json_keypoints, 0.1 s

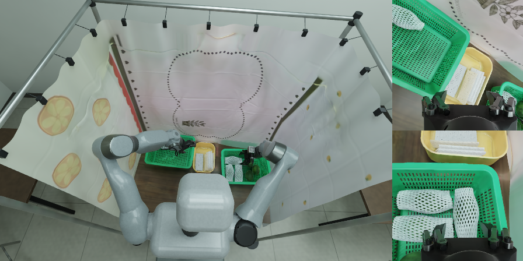R 504 -338 108, 13 34 -93, 99 -2 14, 68. L 486 25 287, 26 -32 -91, 37 -84 40, 78. Camera -86 -4 1468, 52 0 -85, 3 -100 2
{"right": {"points": [488.3, -378.0, 219.8, 460.6, -336.8, 101.9, 548.2, -338.4, 114.0]}, "left": {"points": [454.7, 63.0, 396.4, 504.3, -16.2, 306.5, 467.6, 66.2, 267.4]}}

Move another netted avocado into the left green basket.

{"right": {"points": [488.3, -376.7, 218.8, 461.1, -335.6, 100.7, 549.2, -337.2, 113.4]}, "left": {"points": [454.6, 63.0, 396.4, 504.4, -16.4, 306.6, 467.5, 66.4, 267.3]}}
